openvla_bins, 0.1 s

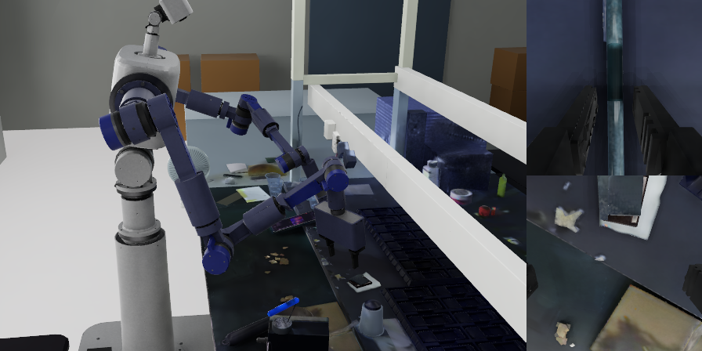R 221 226 1626, 16 88 45, 61 27 -74, 82. L 246 165 2028, 41 84 37, 13 34 -93, 20. Camera 869, 0 -94 -34

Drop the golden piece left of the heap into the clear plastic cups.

128 128 128 128 128 128 254 124 124 126 128 128 128 60
